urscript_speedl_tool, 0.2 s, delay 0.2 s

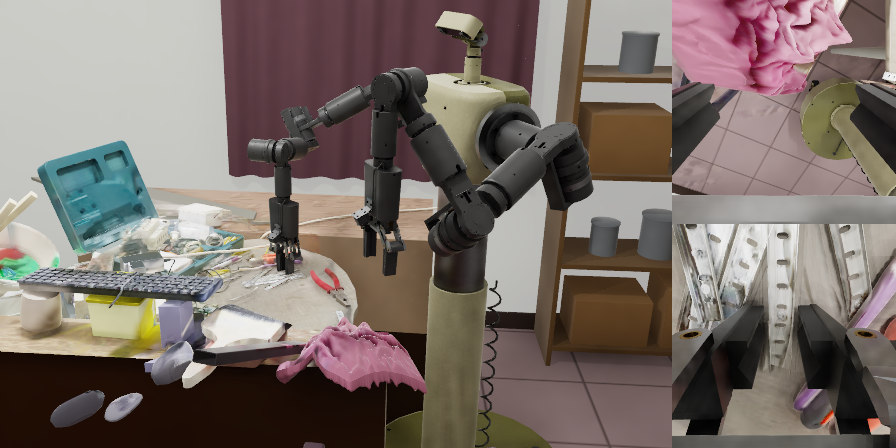R -144 842 1945, 0 100 1, -72 -1 69, 22. L 83 564 1311, -2 100 0, -35 -1 94, 78. Camera 857, 0 34 94, 100 0 0

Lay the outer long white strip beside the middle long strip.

speedl(in_tool([0.000, -0.010, -0.018, 0.01, 0.00, 0.00]), a=5) # right
rq_move(228) # right
speedl(in_tool([0.000, 0.000, 0.000, 0.00, 0.00, 0.00]), a=5) # left
rq_move(0) # left
